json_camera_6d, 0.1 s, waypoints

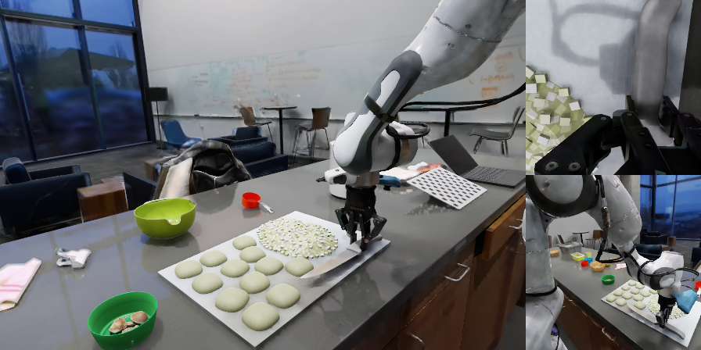R 252 183 823, 4 97 23, 67 14 -73, 29. Camera 429, -4 -97 -26
{"arm": {"position": [0.252, 0.183, 0.823], "rotation": [0.744, -0.180, 0.643, 0.666, 0.144, -0.732], "gripper": 0.029}}

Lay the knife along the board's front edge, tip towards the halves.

{"arm": {"position": [0.253, 0.186, 0.830], "rotation": [0.743, -0.201, 0.638, 0.668, 0.159, -0.727], "gripper": 0.005}}
